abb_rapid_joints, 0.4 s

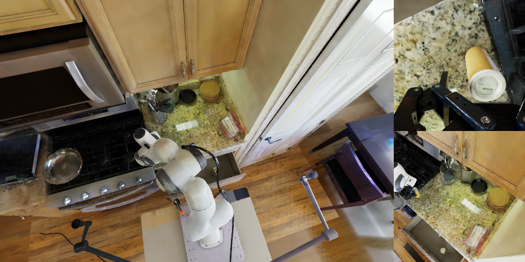R joints 14 28 11 -119 -16 148 60, 546 242 99, 7 -4 -100, 39 92 -1, 85. Camera 4 59 1400, 42 -11 -90, -25 -97 0
MoveAbsJ [14.0,27.5,10.7,-119.1,-16.0,148.0,59.6], vmax, fine, tool0;
g_MoveTo 85.3;

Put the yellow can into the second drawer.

MoveAbsJ [15.4,29.0,9.3,-118.3,-16.9,150.2,60.9], vmax, fine, tool0;
g_MoveTo 33.2;
